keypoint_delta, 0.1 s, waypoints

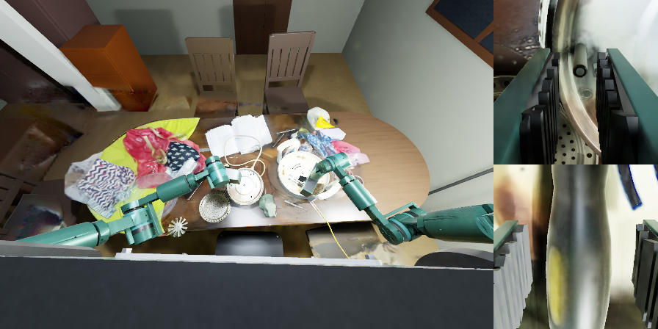R 310 860 344, 7 99 13, 52 -15 84, 37. L -106 779 342, 6 98 19, 98 -2 -18, 14. Base. Camera 916, -1 87 49, 100 1 0

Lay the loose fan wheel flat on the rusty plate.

R496491500504499503499500495 L492491492499499505499500498 B500500500
